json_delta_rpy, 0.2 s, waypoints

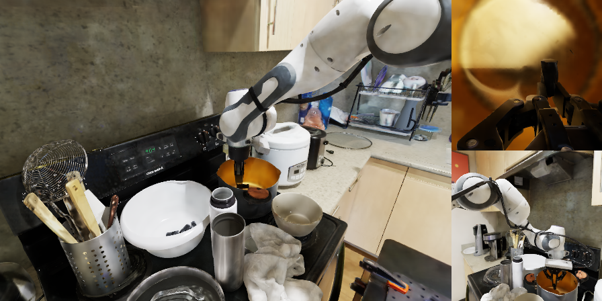R 646 -91 78, -1 -2 -100, -62 78 -1, 11. Camera 205 443 542, 62 -66 -42, -73 -68 -2

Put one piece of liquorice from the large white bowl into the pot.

{"arm": {"position": {"x": 9.8, "y": -0.7, "z": -22.6}, "rotation": {"roll": 0.8, "pitch": -0.7, "yaw": 1.0}, "grip": 0.00}}
